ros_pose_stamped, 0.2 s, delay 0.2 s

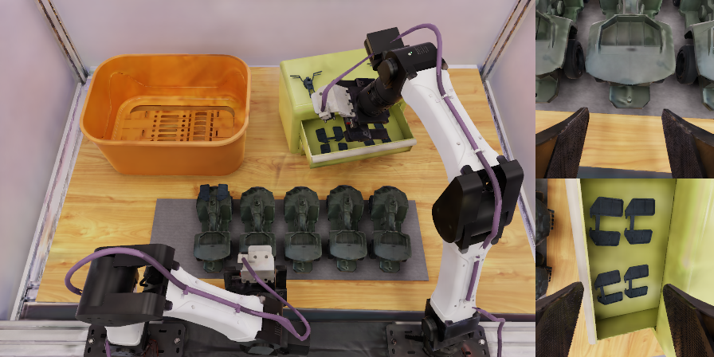R 411 -154 209, 19 41 -89, 94 20 29, 72. L 124 60 62, 91 4 -41, 4 -100 -1, 66. Camera -183 21 969, 51 2 -86, 1 -100 -1
right_pose: {position: {x: 0.4115, y: -0.1539, z: 0.2093}, orientation: {x: -0.592, y: -0.772, z: -0.227, w: 0.053}}
right_gripper: {position: 0.0716}
left_pose: {position: {x: 0.1240, y: 0.0598, z: 0.0620}, orientation: {x: -0.840, y: -0.014, z: -0.542, w: 0.015}}
left_gripper: {position: 0.0662}

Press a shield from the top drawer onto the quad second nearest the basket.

right_pose: {position: {x: 0.4118, y: -0.1528, z: 0.2023}, orientation: {x: -0.596, y: -0.772, z: -0.214, w: 0.063}}
right_gripper: {position: 0.0724}
left_pose: {position: {x: 0.1240, y: 0.0601, z: 0.0618}, orientation: {x: -0.840, y: -0.014, z: -0.541, w: 0.016}}
left_gripper: {position: 0.0670}
